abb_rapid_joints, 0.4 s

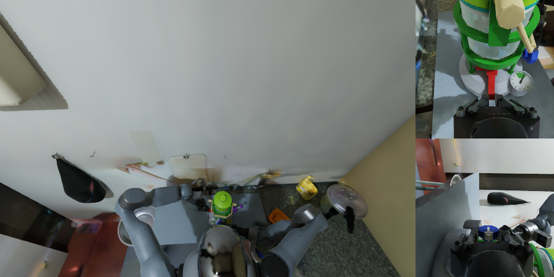R joints -161 -35 55 107 -37 -12 59, 293 -58 121, 35 93 -9, 1 10 100, 42. L joints -45 -56 106 -98 -62 7 34, 401 14 94, -12 -53 -84, -98 20 1, 14. Camera -41 38 1313, 70 -3 -72, -5 -100 -1
T_ROB_R: MoveAbsJ [-160.7,-35.2,55.2,107.0,-37.2,-11.6,59.3], vmax, fine, tool0;
T_ROB_R: g_MoveTo 41.6;
T_ROB_L: MoveAbsJ [-44.6,-56.1,106.0,-97.6,-61.6,7.4,34.3], vmax, fine, tool0;
T_ROB_L: g_MoveTo 13.7;

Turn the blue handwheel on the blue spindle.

T_ROB_R: MoveAbsJ [-160.6,-35.3,55.3,107.0,-37.0,-11.6,59.2], vmax, fine, tool0;
T_ROB_R: g_MoveTo 71.9;
T_ROB_L: MoveAbsJ [-44.5,-56.2,106.2,-97.6,-61.4,7.5,33.9], vmax, fine, tool0;
T_ROB_L: g_MoveTo 10.4;
